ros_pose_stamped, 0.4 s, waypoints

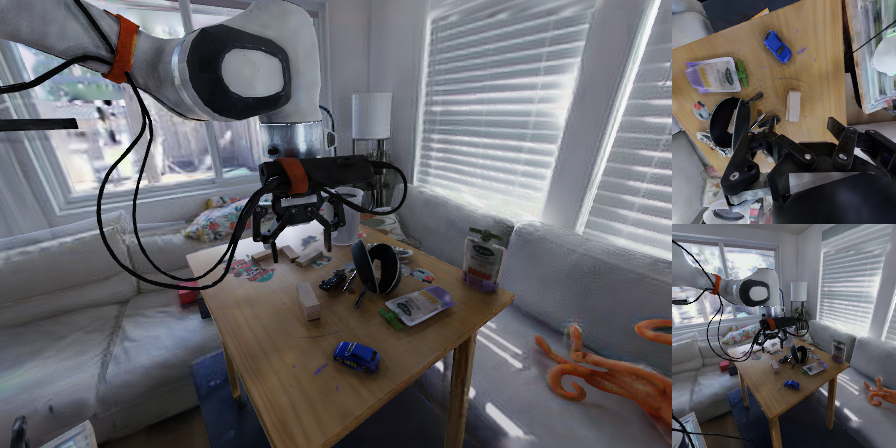R 455 -37 122, 2 1 -100, -91 41 -1, 88. Camera 199 -385 355, 64 66 -38, 71 -70 -3
pose: {position: {x: 0.4553, y: -0.0369, z: 0.1219}, orientation: {x: -0.541, y: 0.841, z: -0.001, w: 0.009}}
gripper: {position: 0.0884}

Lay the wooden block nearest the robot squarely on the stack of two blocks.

pose: {position: {x: 0.4569, y: -0.0360, z: 0.1195}, orientation: {x: -0.542, y: 0.841, z: -0.001, w: -0.002}}
gripper: {position: 0.0883}
